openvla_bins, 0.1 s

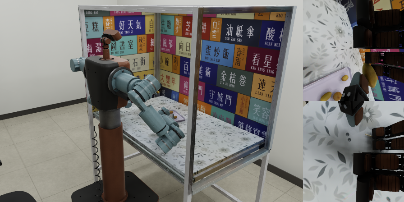R 58 211 1820, -15 98 -13, -46 -18 -87, 38, tips -73 -73 108, -78 -120 115, -56 -134 113, -14 -82 62, 5 -92 53. L 54 -68 2162, 47 75 47, 70 -64 32, 13, tips -70 84 97, -73 117 109, -43 108 98, -12 83 62, 8 92 53. Camera 851, 0 -94 -34

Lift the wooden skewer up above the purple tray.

128 128 127 128 128 128 70 128 128 128 128 128 128 128 128 128 128 128 128 128 128 128 128 128 128 128 128 128 20 128 128 128 128 128 128 128 128 128 128 128 128 128 128 128
